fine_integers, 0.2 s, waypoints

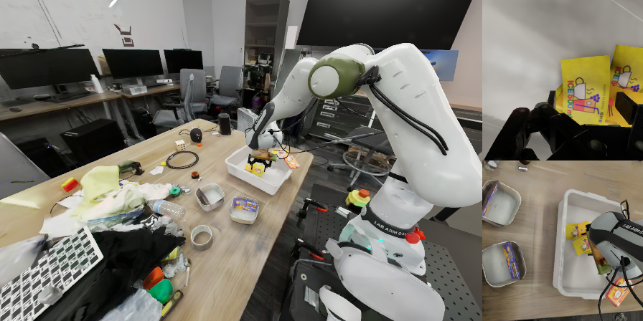R 540 -233 24, 6 4 -100, 94 33 7, 74. Camera 276 507 657, 37 -72 -59, -87 -48 3
54028,-23321,2410,17931,25446,1084,7390

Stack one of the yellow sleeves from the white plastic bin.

54380,-23927,1797,17847,25264,967,7393
